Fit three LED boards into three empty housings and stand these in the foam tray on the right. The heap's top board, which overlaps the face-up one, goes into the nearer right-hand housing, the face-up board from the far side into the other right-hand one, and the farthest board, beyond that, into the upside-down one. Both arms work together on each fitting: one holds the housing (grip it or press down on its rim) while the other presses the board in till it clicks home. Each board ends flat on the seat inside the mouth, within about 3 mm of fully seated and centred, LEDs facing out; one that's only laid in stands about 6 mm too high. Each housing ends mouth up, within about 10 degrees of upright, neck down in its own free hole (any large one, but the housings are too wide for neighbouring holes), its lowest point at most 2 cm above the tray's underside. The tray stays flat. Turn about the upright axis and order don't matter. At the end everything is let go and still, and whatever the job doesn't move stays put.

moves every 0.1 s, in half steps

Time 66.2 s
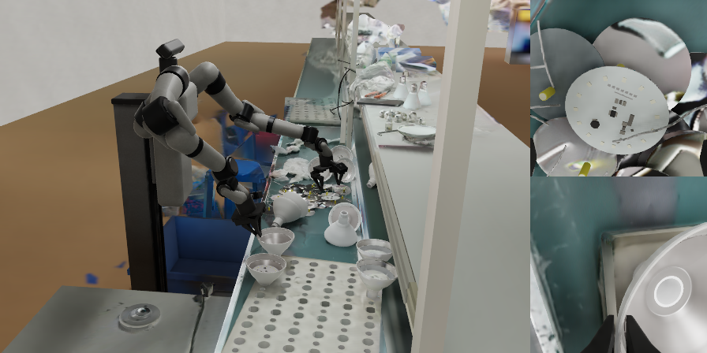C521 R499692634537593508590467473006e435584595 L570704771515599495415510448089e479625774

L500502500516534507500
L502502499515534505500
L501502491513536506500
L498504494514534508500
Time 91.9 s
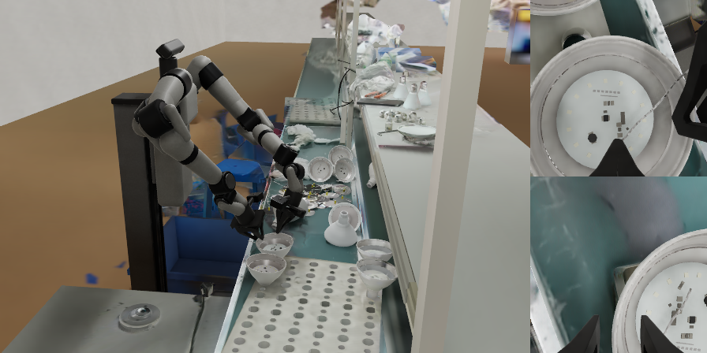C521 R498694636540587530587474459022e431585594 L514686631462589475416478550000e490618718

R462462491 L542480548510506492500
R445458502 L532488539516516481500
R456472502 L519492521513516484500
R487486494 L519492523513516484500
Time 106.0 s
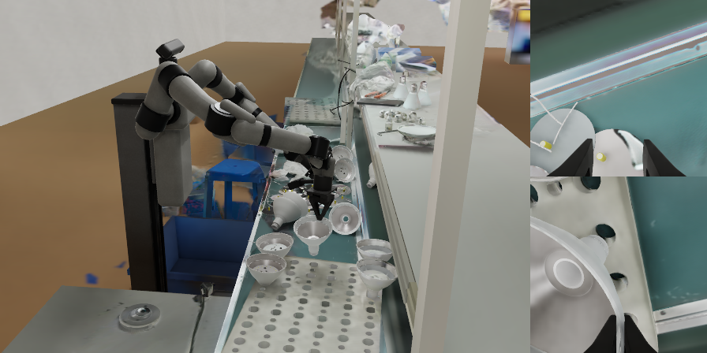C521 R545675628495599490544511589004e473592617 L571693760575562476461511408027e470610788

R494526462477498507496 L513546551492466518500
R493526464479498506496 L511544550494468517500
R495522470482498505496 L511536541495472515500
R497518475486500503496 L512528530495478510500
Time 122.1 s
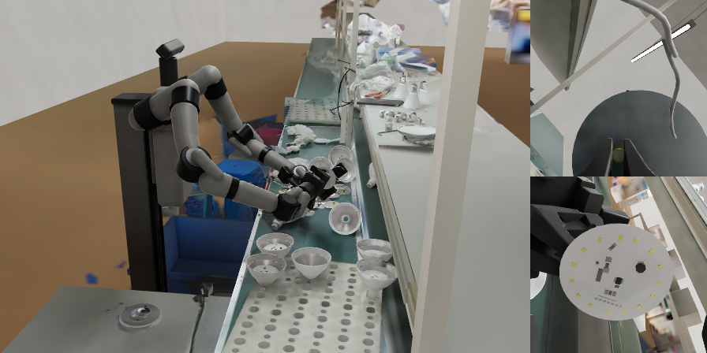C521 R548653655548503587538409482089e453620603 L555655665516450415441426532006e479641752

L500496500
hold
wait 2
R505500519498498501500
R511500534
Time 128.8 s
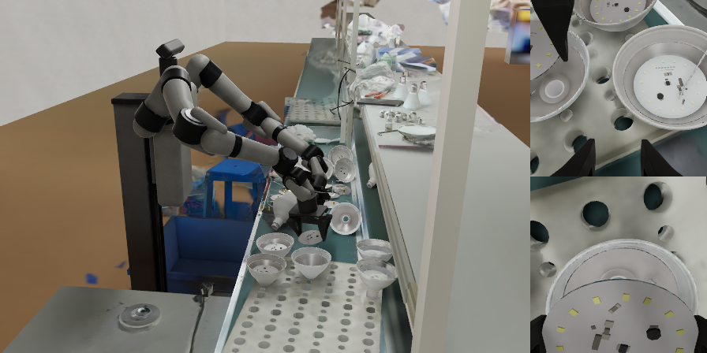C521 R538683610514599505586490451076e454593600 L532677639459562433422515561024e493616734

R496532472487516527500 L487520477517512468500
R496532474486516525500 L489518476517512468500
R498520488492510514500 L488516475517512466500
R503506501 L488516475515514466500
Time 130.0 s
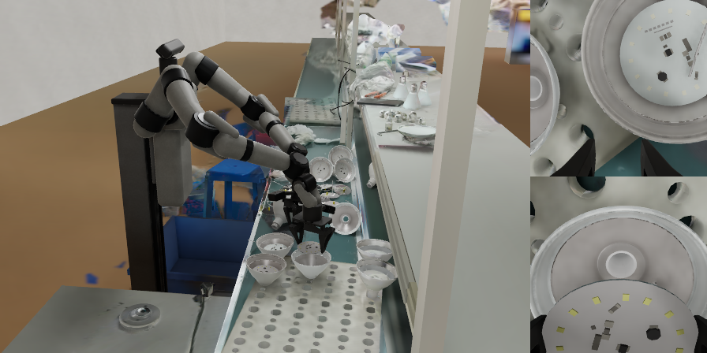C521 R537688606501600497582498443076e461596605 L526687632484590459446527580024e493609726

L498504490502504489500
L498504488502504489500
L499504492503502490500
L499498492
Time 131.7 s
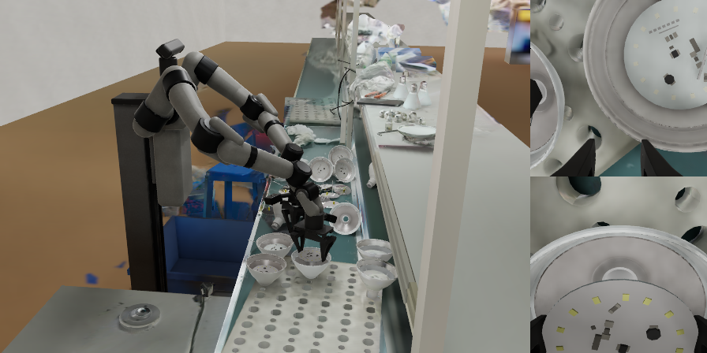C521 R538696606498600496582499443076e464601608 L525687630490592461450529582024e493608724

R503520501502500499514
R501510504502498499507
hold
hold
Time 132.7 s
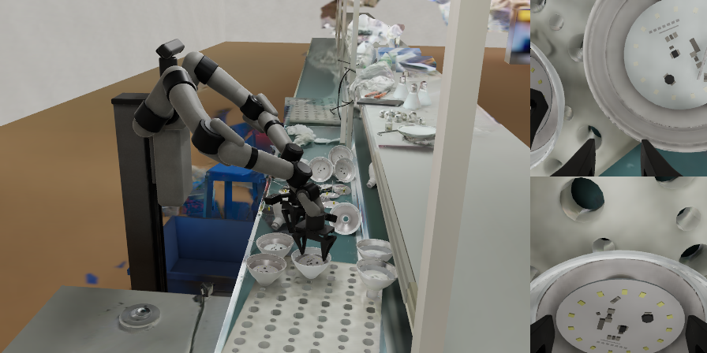C521 R540695608499600499584500445067e464602608 L525687630490592461450529582024e493608724

R495486493529506502483
R493498488536506503473
R486508491537506507483
R487508499539504506473
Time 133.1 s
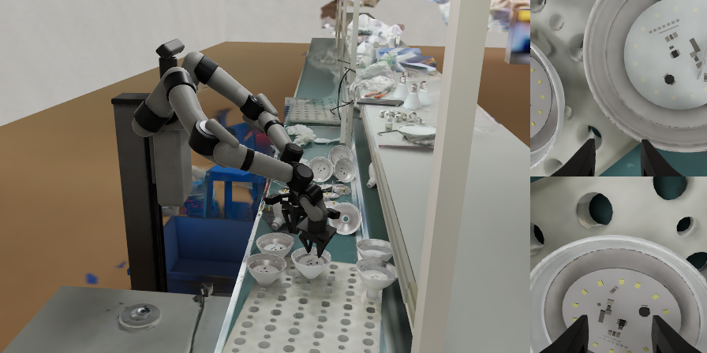C521 R540693607498597523582515445030e463602606 L525687630490592461450529582024e493608724

R491504499538504505484
R490504497537506503474
R491506499536506505483
R491508504523502504495 L511510474
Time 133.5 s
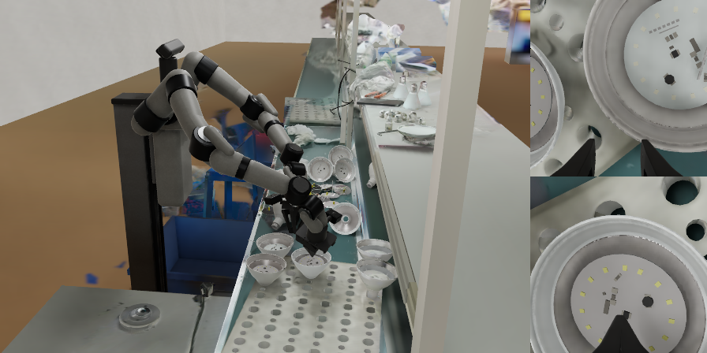C521 R538693604498589545579529447000e462606605 L526688630491592462450529582024e492608723

R495510508507500502500 L522518451
R499508513 L509516441
R499506509 L494516446
R498508507 L495518459
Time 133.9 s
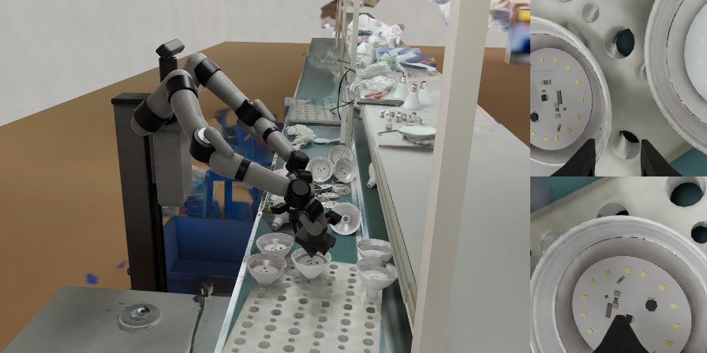C521 R538694605497588547579531447000e463607606 L532691621492592461450530581024e489610709

R500508504 L495520470
R500506504 L490516474
R497506503 L481516479e495536498
R499506503 L483518489
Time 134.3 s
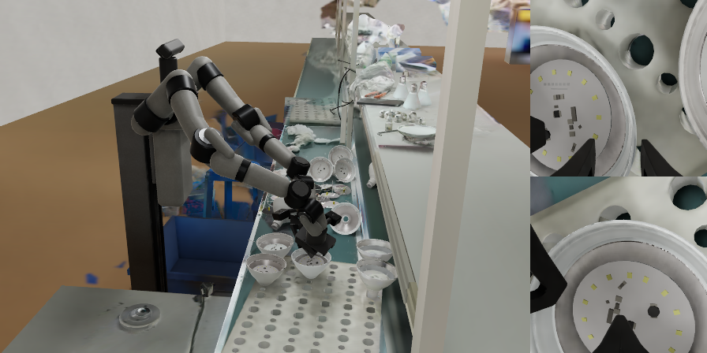C521 R538694606497588547579531448000e463607606 L532694616492592461450530581024e486613702

R499506503 L488518496
R499506503 L491516499
R500504500 L490512495
L491508493e493530505
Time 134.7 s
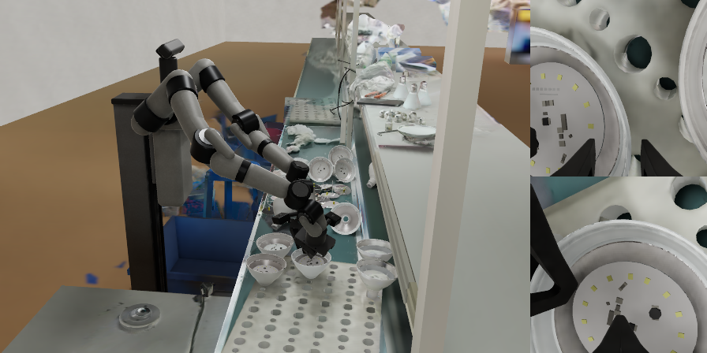C521 R538695606497588548579531448000e463608606 L532697616492592462450530581024e486617702

L492506495e494528507
R501504502 L491506499499502503476
R500508500 L493506505501502502476
R500506500 L496502501501502502489
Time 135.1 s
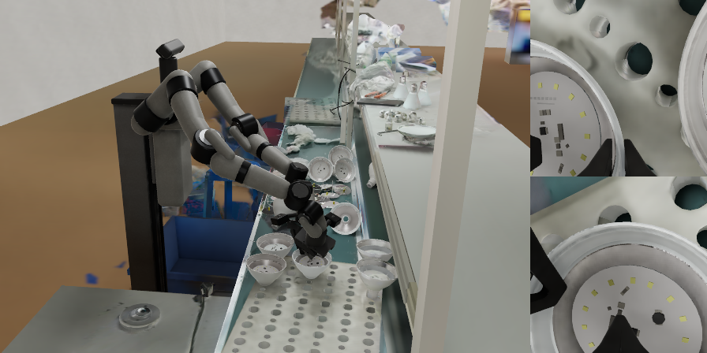C521 R538696606497588548579531448000e463608606 L531697615492592461451530582006e485620703

L496502501499500503495
L496502501499500503495
L498500501501500502495
hold
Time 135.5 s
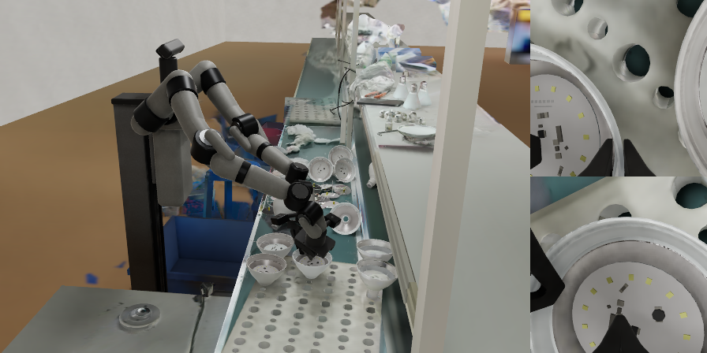C521 R538696606497588548579531448000e463608606 L531697615491592461450529582006e485621703

Le499508503
Le500508504
hold
hold
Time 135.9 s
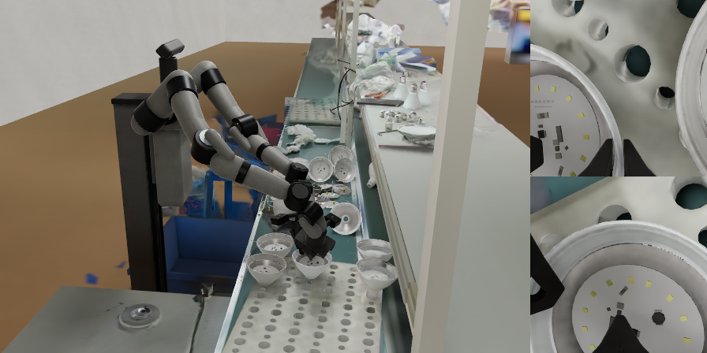C521 R538696606497588548579531448000e463609607 L530697615491592461451529582006e485621703

hold
R504506499503500501500
R504512499
R499512503
R495510508
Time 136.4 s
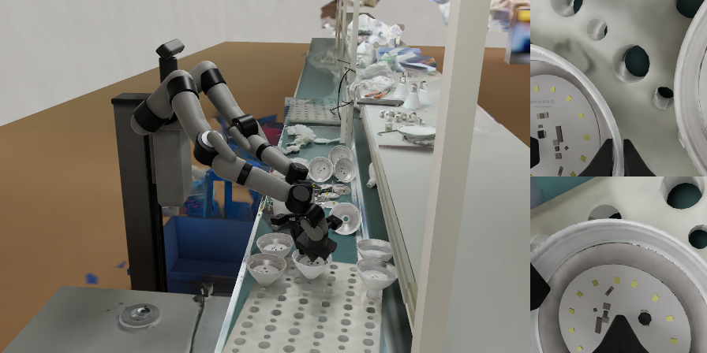C521 R539698606497588548579531448000e465610608 L530697615491592462450529582006e485621703

R495508504
R496506501
R496508501
R494508502
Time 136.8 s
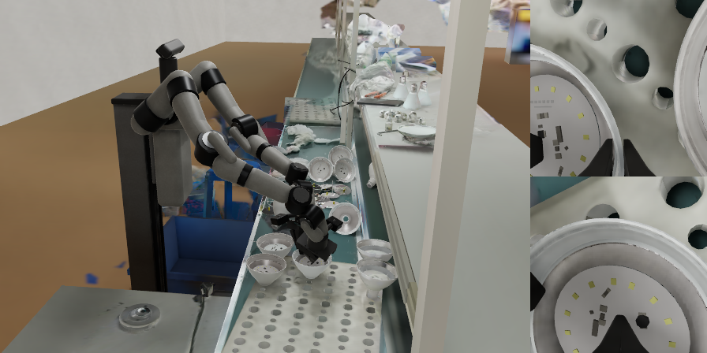C521 R539698606498588548579531448000e465610609 L530697615491592462451529582006e485621703

R495506504
R494508502
R496512501
R494510502
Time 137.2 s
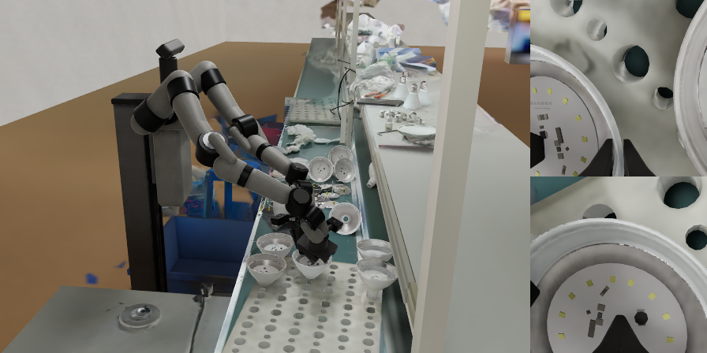C521 R540699605498588548579531448000e466611609 L530697615491592462451529582006e485621703

R493508503
R493508503
R493508503
R493506505
R493506505
R493506503
R494506502
R494506502
R495504504
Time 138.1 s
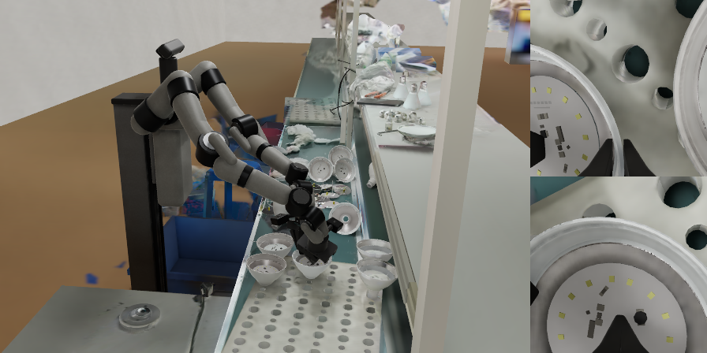C521 R540699605498588548579531448000e466611609 L530697615490592462451529582006e485621703

R495504504
R494504502
R494504502
R494504502
R496504500
hold
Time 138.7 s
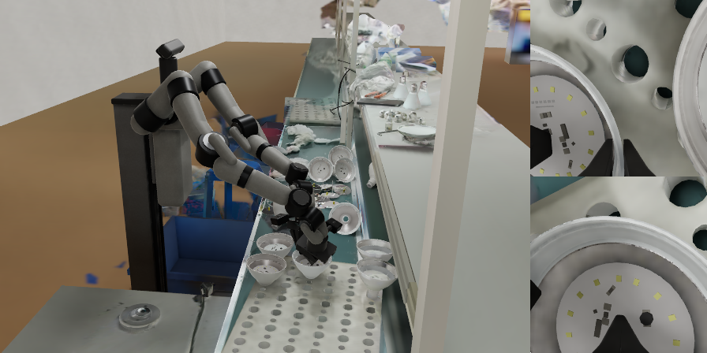C521 R539700606497587548580532448000e466611609 L530697615490592462451529582006e485621703

hold
R502482499 L499500498498500501518
R501466497 L499500498498500501518
R506442498 L498500501500500500514
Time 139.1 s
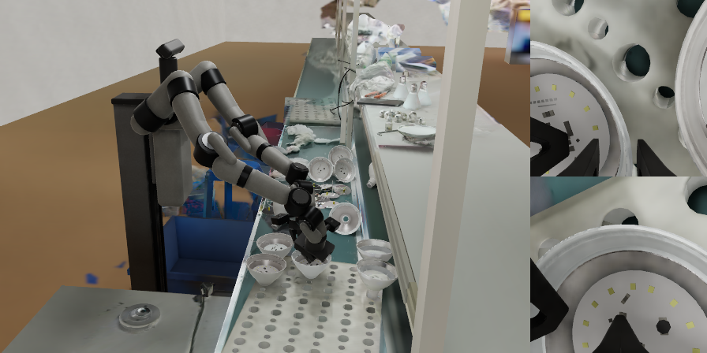C521 R537699609494586550579535450000e465610608 L530697615490592461450529582021e485622704

R513418489
R521406471498502494500 L502482510
R520410462498502494500 L506462521e509524552
R516418459498502494500 L513450529e510526560
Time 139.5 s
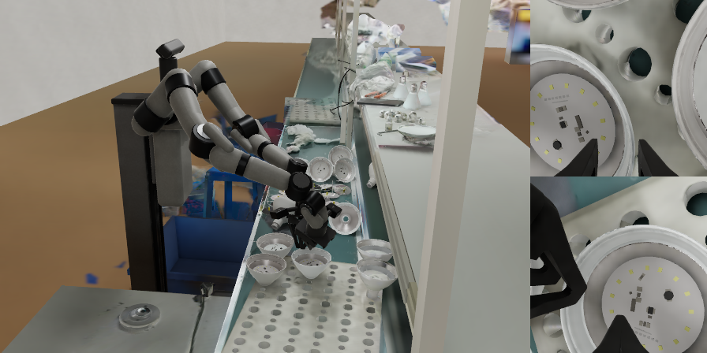C521 R537686605493586550579535450000e462603605 L531690616491591460451531581022e486624709

R516416459498502494500 L508458531
R520418462498502494536 L503458535504500500515
R522420462497502493536 L506446538503500501515
R516444470497502493527 L504462522502500499509
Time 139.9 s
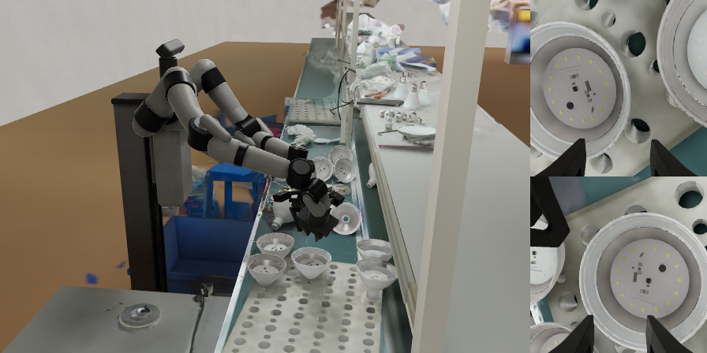C521 R538675600494586551579535450031e461598604 L533680621491591460450531581035e488626718

R514468482498502494508 L500492511
R513480491 L491508504
R513482491496502495500 L493508503
R514480492498500494500 L493506503
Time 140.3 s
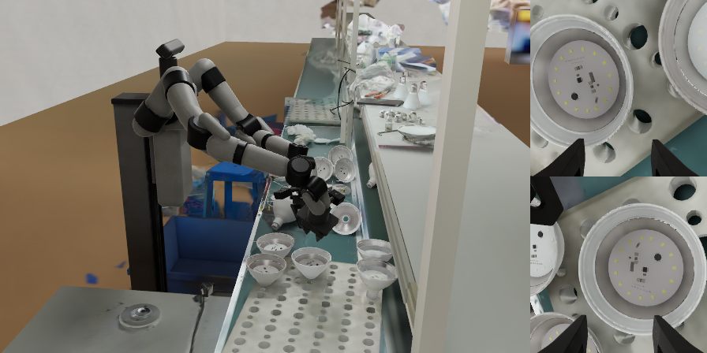C521 R538674598494586551578535449035e461597603 L533679622492591460451531581036e488626719

R515480494498500494500 L493506503
R511484496 L494504502
R507490495
R504496499
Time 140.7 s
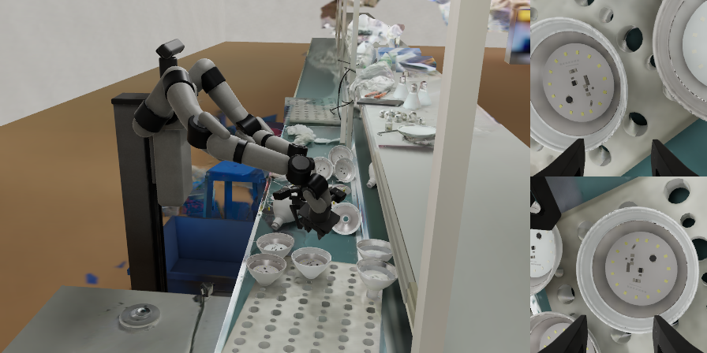C521 R539672598495586550579534449035e461597603 L532680622491592461450530582036e488626719

hold
hold
hold
hold
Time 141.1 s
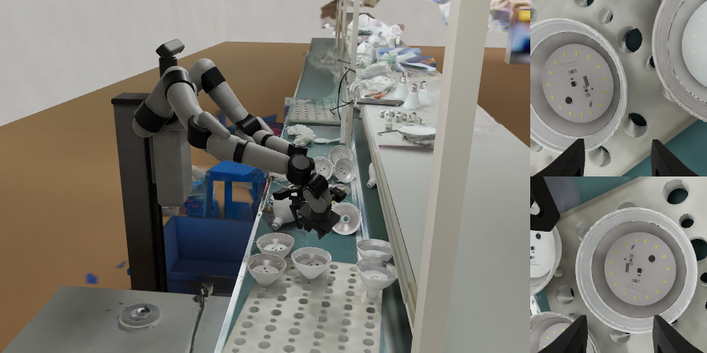C521 R539672598496586550579534449035e461596603 L532680622491592461450530582036e488626719

hold
hold
hold
hold
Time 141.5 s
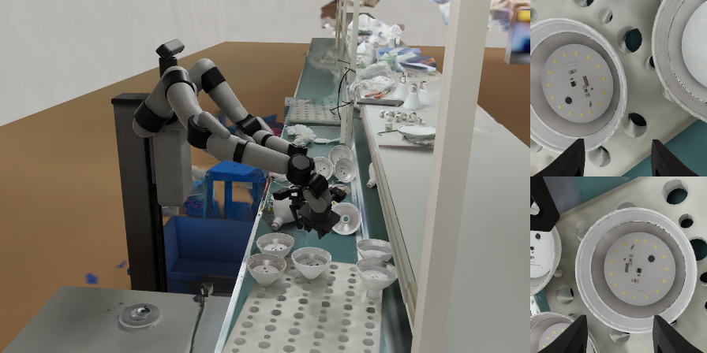C521 R539672598496587550579533449035e461596603 L532680622491592461450530582036e488626719

hold
hold
hold
hold
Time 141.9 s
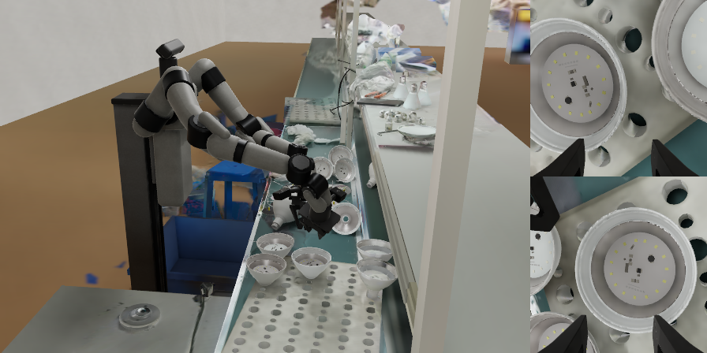C521 R539672598496587550579533449035e461596603 L532680622491592461450530582036e488626719

done
